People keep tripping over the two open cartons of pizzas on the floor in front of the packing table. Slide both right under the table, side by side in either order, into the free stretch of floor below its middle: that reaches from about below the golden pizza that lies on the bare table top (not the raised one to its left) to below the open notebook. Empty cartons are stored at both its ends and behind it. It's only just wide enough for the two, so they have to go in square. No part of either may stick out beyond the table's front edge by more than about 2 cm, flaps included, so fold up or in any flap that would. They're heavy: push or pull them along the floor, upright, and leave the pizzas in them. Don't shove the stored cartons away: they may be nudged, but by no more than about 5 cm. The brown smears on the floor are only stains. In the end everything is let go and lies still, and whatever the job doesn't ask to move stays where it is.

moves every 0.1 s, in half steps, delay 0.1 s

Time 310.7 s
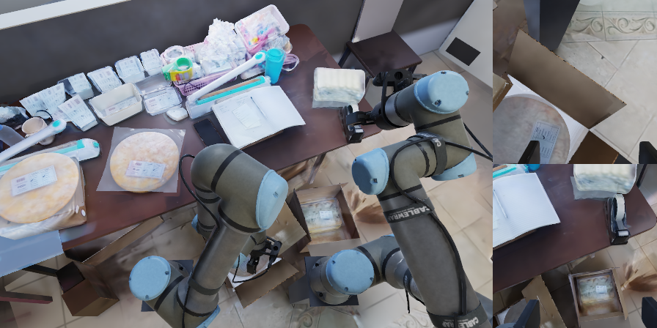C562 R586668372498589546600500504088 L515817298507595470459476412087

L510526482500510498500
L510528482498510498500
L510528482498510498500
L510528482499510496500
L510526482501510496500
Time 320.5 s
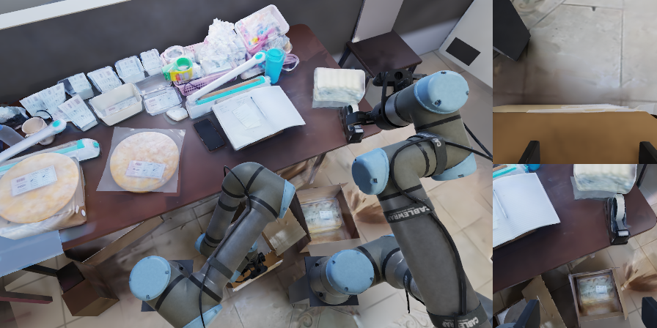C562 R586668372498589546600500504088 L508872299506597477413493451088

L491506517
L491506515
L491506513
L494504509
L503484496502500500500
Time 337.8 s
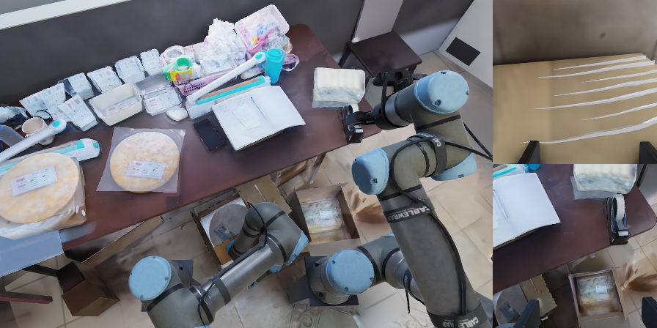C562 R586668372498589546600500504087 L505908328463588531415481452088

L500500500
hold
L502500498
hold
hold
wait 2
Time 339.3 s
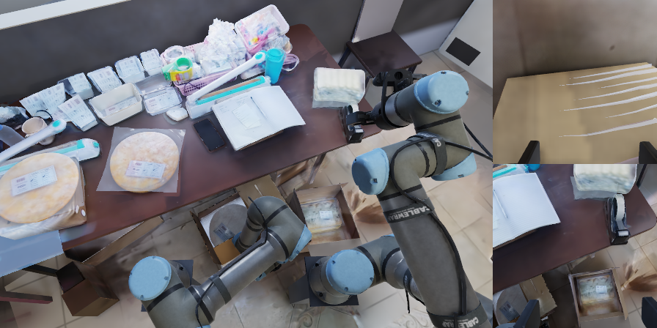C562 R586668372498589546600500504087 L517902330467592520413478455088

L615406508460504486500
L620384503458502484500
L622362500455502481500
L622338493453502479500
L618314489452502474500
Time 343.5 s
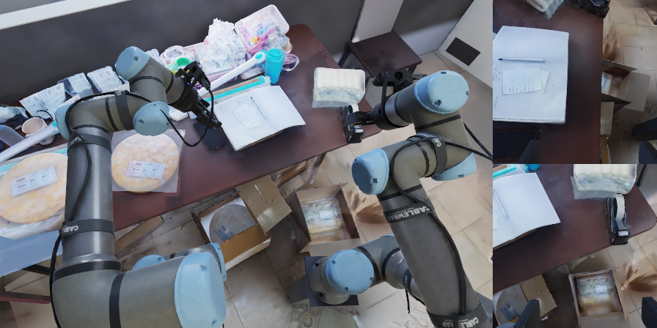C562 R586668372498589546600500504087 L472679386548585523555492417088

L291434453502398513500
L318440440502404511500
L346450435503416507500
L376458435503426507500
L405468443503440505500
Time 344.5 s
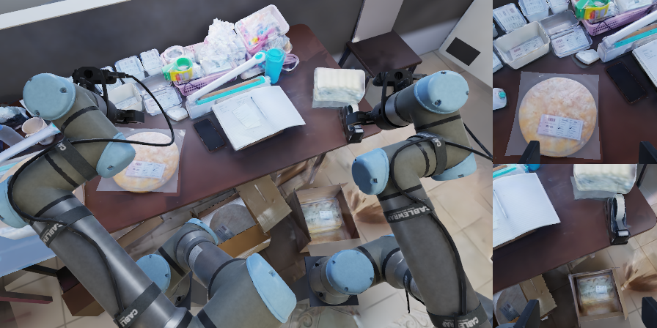C562 R586668372498589546600500504087 L417660367497586551600502503088

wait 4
R493510507498498500500
R473542521492490498500
R443592542486478499500
R414646554478466498500
R392692554472458499500
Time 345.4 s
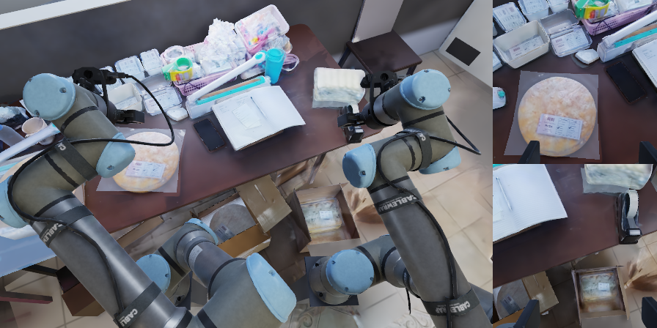C562 R579677377495591541599500512087 L417661367497586551600501504088

R380732538464450497500
R376764508461446501500
R383782471459442502500
R427684467473462503500
R440682441471460502500
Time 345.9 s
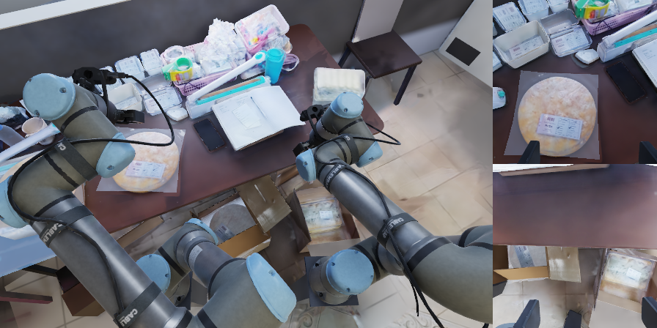C562 R554731380485598510587508548087 L417661367497586551600501504088

R444694410468456506500
R454678413471462504500
R470656394472464509500
R482650372471464511500
R490686315461452513500
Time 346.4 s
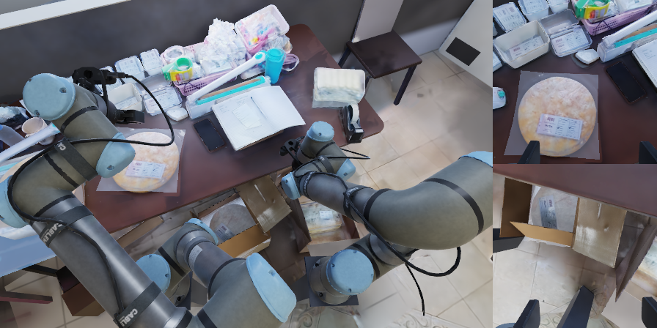C562 R544767362481597485570524567087 L417660367497586551600501504087

R507642320463458513500
R519604332467464512500
R522572358473472511500
R522544390480480508500
R515524432489488506500
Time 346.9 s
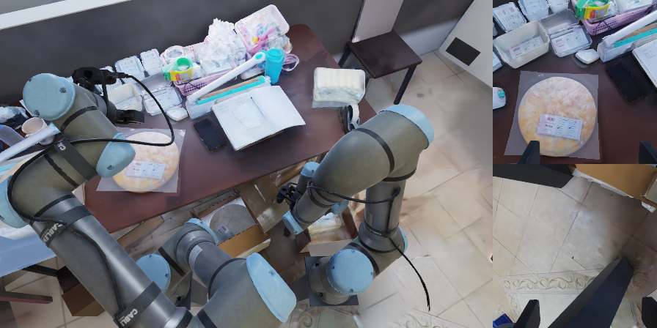C562 R546795325481587455545548575087 L417660367497586551600501504087

R508510471495494503500
R502502492
hold
hold
hold
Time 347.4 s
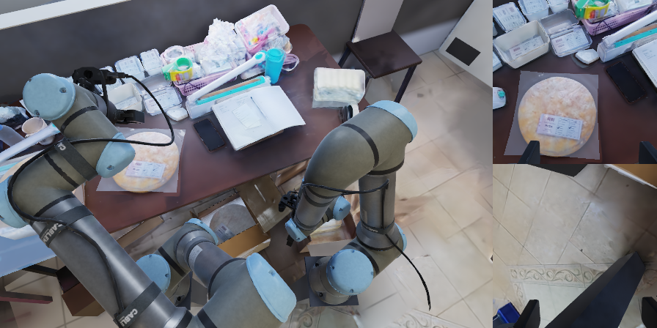C562 R548797319481585451541552575087 L417660367497586551600501504087

hold
R495504503
R486514509500492502500
R470530517501484504500
R457550524502474509500
R444570526506466511500
R434590526506458513500
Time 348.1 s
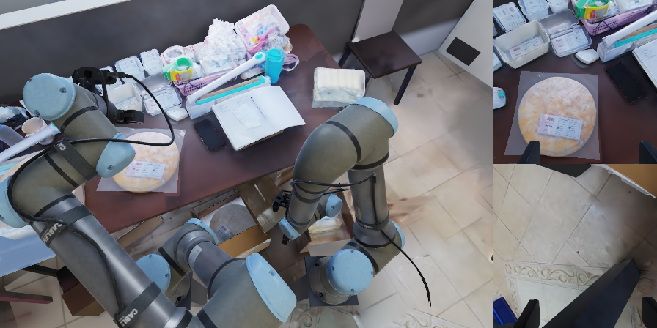C562 R542803322483585451531552580087 L417660367497586551600501504087

R425608520507452516500
R422628511505448517500
R423646499506444520500
R430664484504442519500
R441676468504440521500
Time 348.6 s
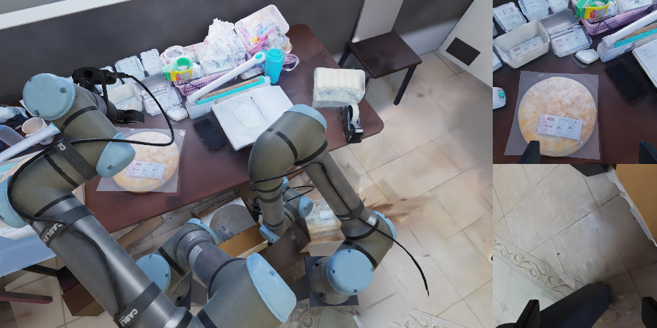C562 R525830326491586450491549587087 L417660367497586551600501504087

R456686455502438521500
R475688442504438521500
R495688434502438521500
R515680425502440519500
R531670425500444518500
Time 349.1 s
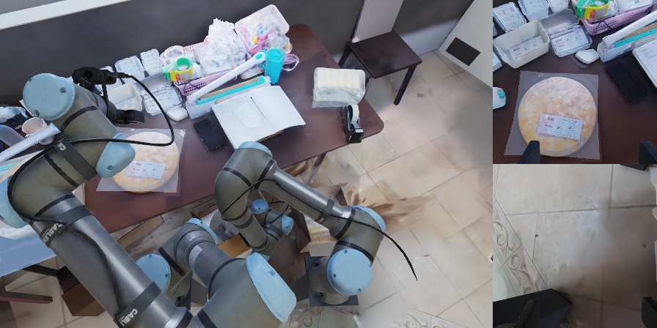C562 R517871315501587450444541572087 L417660367497586551600501504087

R545654425501448516500
R556636434499454514500
R558614442500460512500
R556590454498468510500
R547566467498476508500
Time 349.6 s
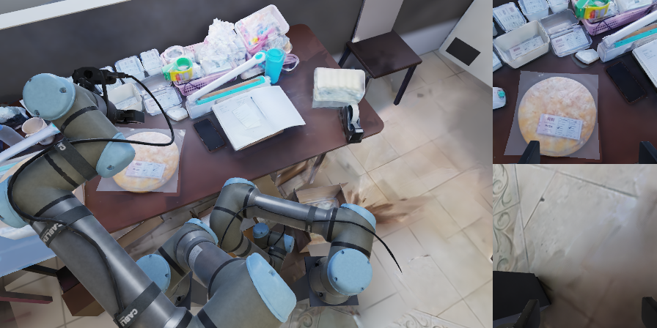C562 R526902300508587452417533546087 L417660367497586551600501504087

R532540480499484504500
R516518491500492502500
R505504497
hold
hold
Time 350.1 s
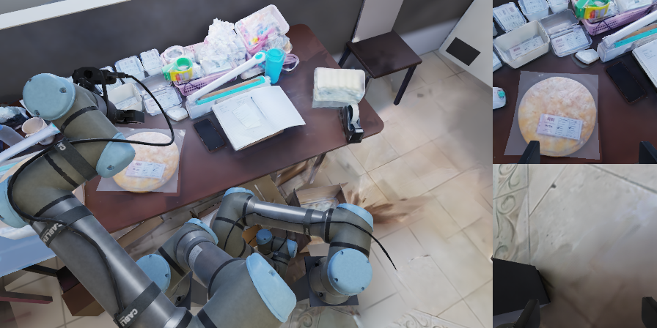C562 R531909296510587453412530537087 L417660367497586551600501504087

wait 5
R504510503504496501500
R501532515512482502500
R498564530526462505500
R488590549537442507500
R478602561547428509500
R459602572553420512500
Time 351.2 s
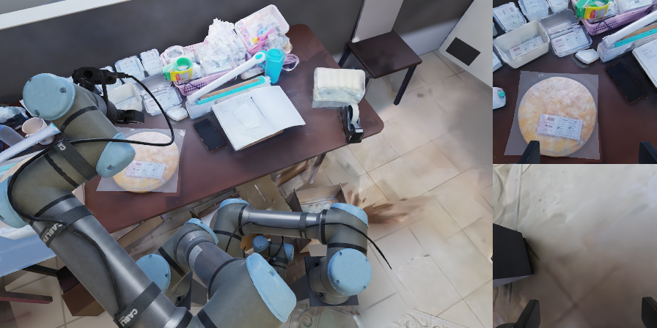C562 R531921302517594471404523519087 L417660367497586551600501504087

R441592572556416515500
R428576567556418515500
R420558554552424514500
R421538539544436515500
R434522526534450513500
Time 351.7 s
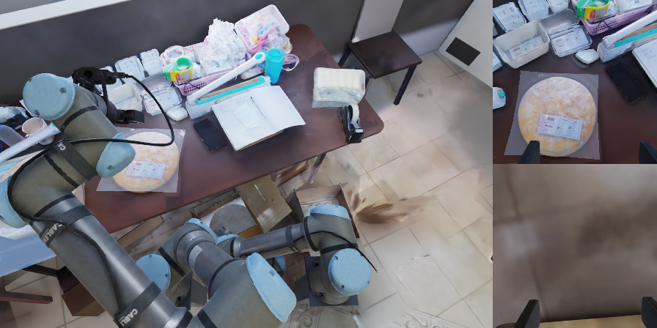C562 R517939317508597522407516466087 L417660367497586551600501504087

R456510516523470509500
R478504506511486504500
R494502501
hold
hold
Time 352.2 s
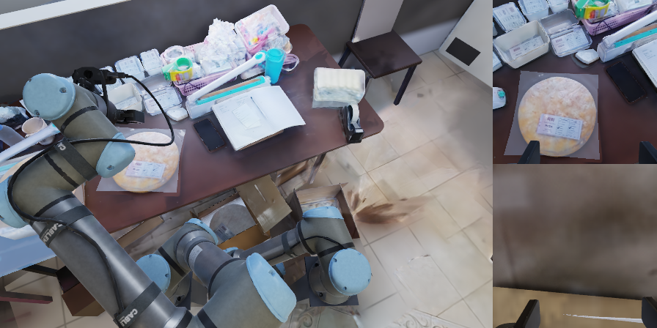C562 R509941320498594535414516451087 L417660367497586551600501504087

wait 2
R492500511504498503500
R486500522509498506500
R482502531513498507500
R482502531513498507500
R487504524509498504500
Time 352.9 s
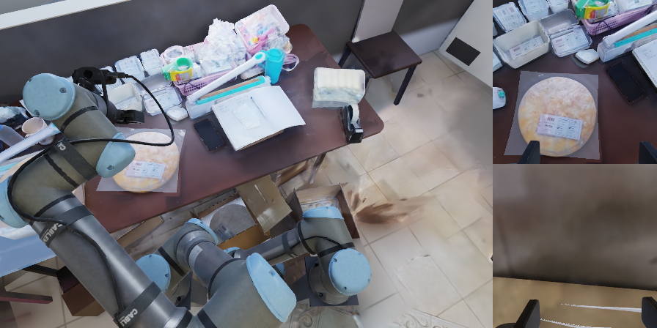C562 R507941323494591540414516451087 L417660367497586551600501504087

R492504519506498503500
R495504513
R495504513504500503500
R493502513
R495502513
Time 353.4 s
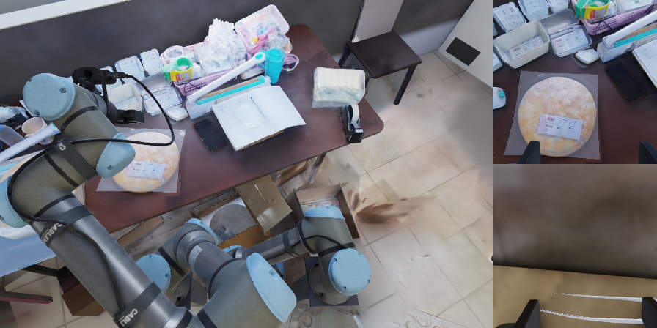C562 R505942327492590544414516451087 L417660367497586551600501504087

R494500511
R492500511
R492498511
R491496515502500502500
R489492512
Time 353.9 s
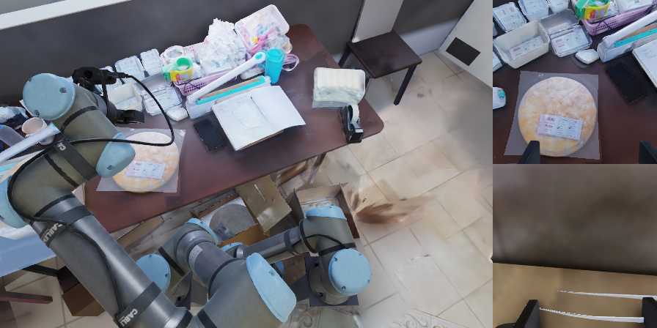C562 R504942329492589544414516451088 L417660367497586551600501504087

R486492520
R487492514
R482492527
R485494513504500503500
R485492513
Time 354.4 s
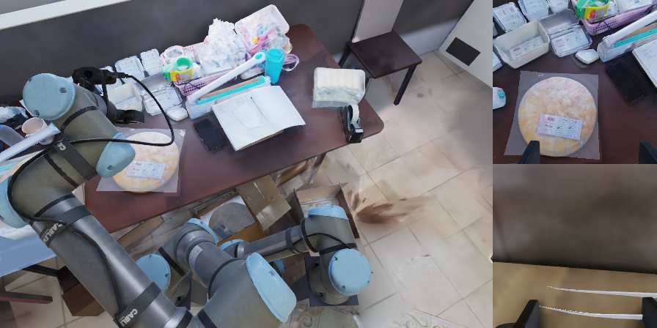C562 R503942331492589544414516451088 L417660367497586551600501504087

R485490513
R483492515
R479490522
R483494515501500504500
R475492524
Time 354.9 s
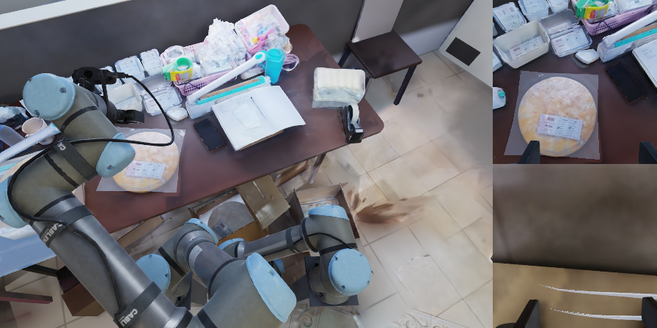C562 R503941333491589545414516451088 L417660367497586551600501504087

R483492515
R477494524
R483492515
R476490528503502505500
R474492528
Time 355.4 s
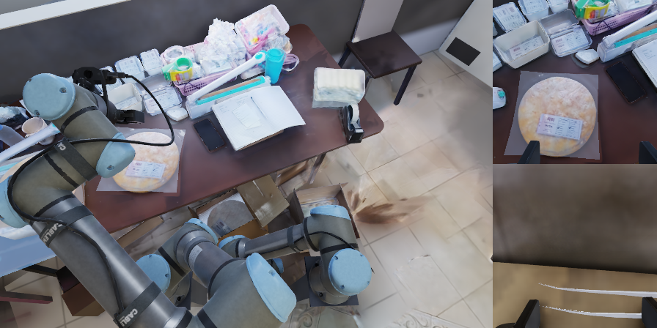C562 R501941335491589544414516451088 L417660367497586551600501504087

R478492518
R475492526
R476490520
R472490529
R476490520
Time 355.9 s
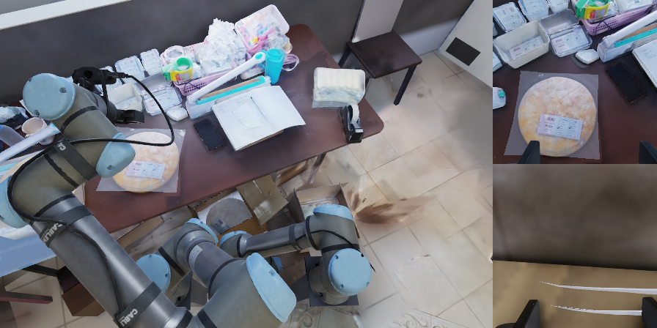C562 R500940338490589545414515451088 L417660367497586551600501504087

R475490526503500505500
R500500500500500500500
R500500500
R509502485
R505500497
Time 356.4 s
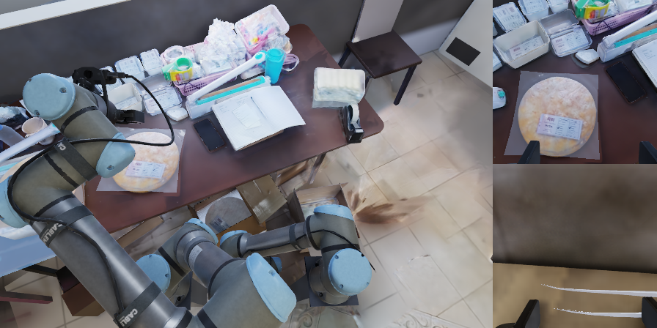C562 R500940338490589545414515451088 L417660367497586551600501504087

hold
hold
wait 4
R498500502510496510500
R497500504519494518500
R493500505517494518500
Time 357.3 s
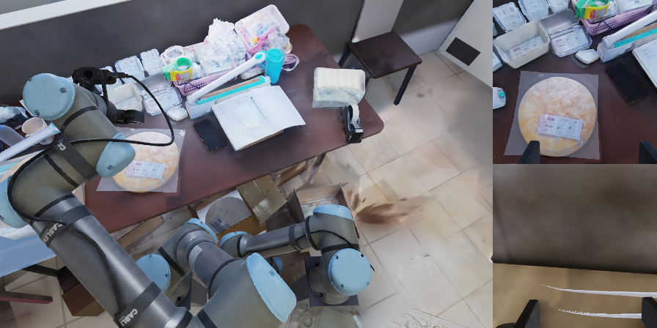C562 R500940338487587548414514451088 L417660367497586551600502504087

R493500507507498507500
R492502509
R492502511
R490500510
R492500511
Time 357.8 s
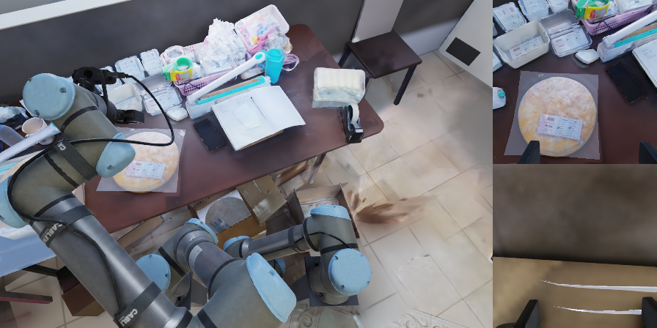C562 R499940340482584552414512450088 L417660367497586551600502504087

R488498510
R487496512
R486492511
R478492518501500504500
R482490511
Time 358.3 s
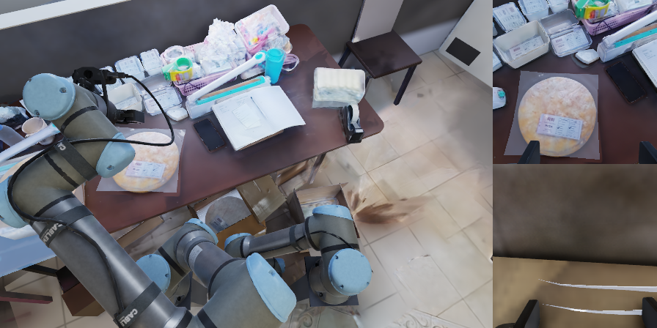C562 R500941342482584551415513450088 L417660367497586551600502504087

R472488519
R471490521
R479492512
R472492519
R479492512
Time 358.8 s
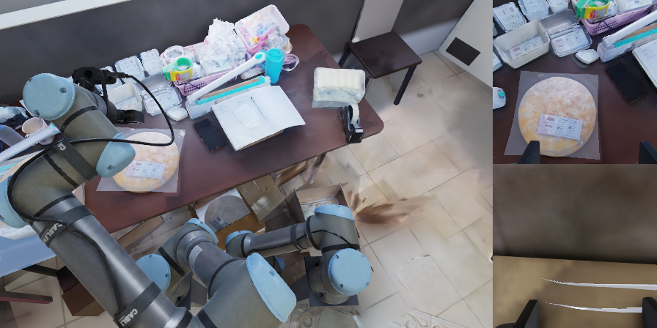C562 R499940344482584552415512450088 L417660367497586551600502504087

R471490521499502504500
R500500500500500500500
R500500500
R506502489
R501502496
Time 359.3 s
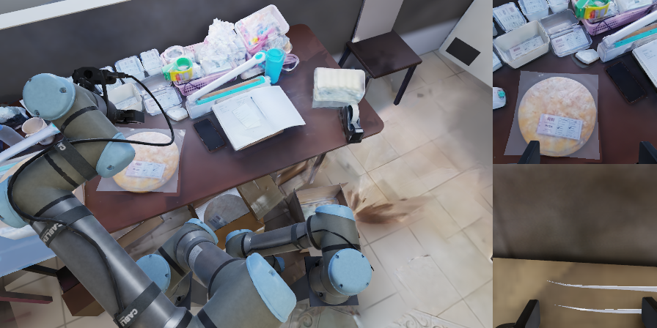C562 R499940345482584551414512450088 L417660367497586551600502504087

hold
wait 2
R491496502
R485492505
R480488508
R478488510
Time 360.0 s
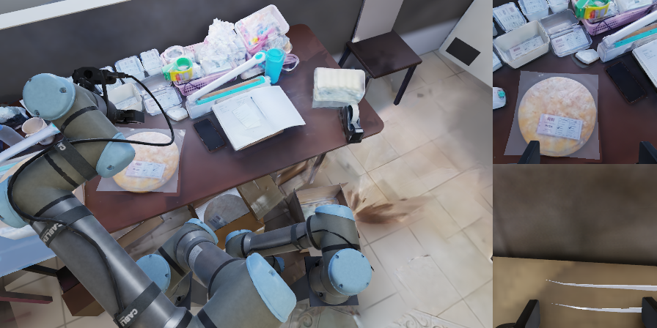C562 R498939345482584552415512450088 L417660367497586551600502504087

R479492512
R477494512
R475492511
R474488509499502504500
R466488518
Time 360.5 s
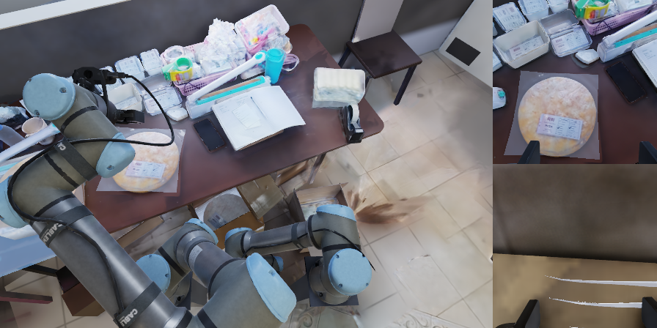C562 R496938346483584551415513449088 L417660367497586551600502504087

R471486513
R466486520
R471488513
R460486525
R477490512499500504500
